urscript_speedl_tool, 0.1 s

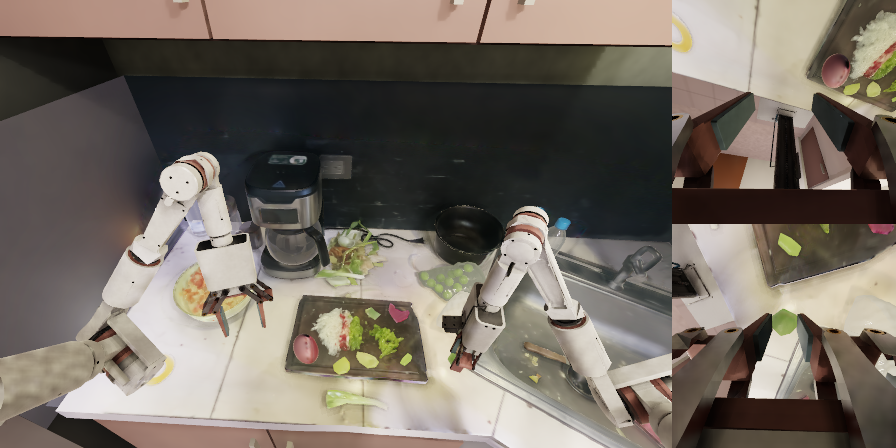R 253 594 285, -1 100 0, 30 0 95, 29. L -177 517 310, 7 97 -25, 96 0 27, 63. Base. Camera 843, 0 64 77, 100 0 0

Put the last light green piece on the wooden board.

speedl(in_tool([0.001, 0.078, -0.057, -0.05, 0.02, -0.12]), a=5) # right
rq_move(182) # right
speedl(in_tool([0.000, 0.000, 0.000, 0.00, 0.00, 0.00]), a=5) # left
rq_move(48) # left
set_base([0.000, 0.000, 0.00])
